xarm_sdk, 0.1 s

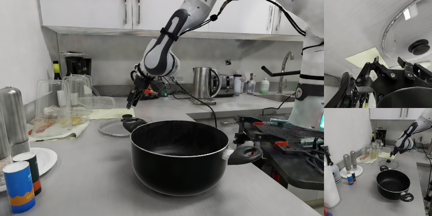R 696 -199 70, 43 -6 -90, 14 99 0, 71. Camera 427 687 282, 13 -96 -23, -99 -13 0
arm.set_servo_cartesian([696.1, -199.1, 69.8, 180.0, 26.0, 172.0])
arm.set_gripper_position(685)

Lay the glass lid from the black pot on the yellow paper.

arm.set_servo_cartesian([687.4, -159.3, 93.4, 179.8, 27.9, 169.5])
arm.set_gripper_position(681)
